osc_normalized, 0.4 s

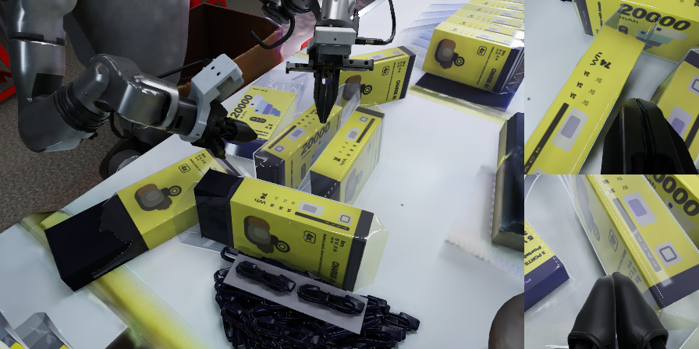R 271 -42 110, 37 73 -57, 91 -41 7, 0. L 354 26 139, 36 -65 -67, -85 -52 4, 0. Camera 567 -354 446, -48 53 -70, 78 63 -5

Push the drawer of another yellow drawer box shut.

[-0.098, -0.278, -0.082, 0.023, 0.015, -0.120, 1.00, 0.070, -0.352, -0.009, 0.019, -0.069, -0.065, 1.00]
